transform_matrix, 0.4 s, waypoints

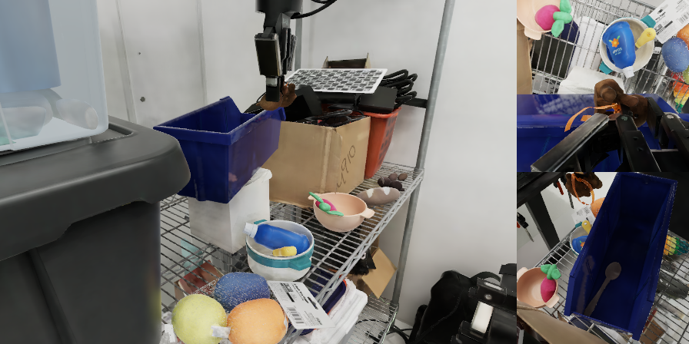R 682 -43 321, 5 -1 -100, -42 91 -3, 21. Camera 350 344 380, 65 -67 -36, -73 -69 -1
matrix: -0.906 -0.419 0.053 0.682 -0.420 0.907 -0.009 -0.043 -0.045 -0.030 -0.999 0.321; gripper: 0.021

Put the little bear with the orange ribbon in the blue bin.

matrix: -0.922 -0.386 0.034 0.786 -0.383 0.921 0.069 0.002 -0.058 0.051 -0.997 0.302; gripper: 0.000
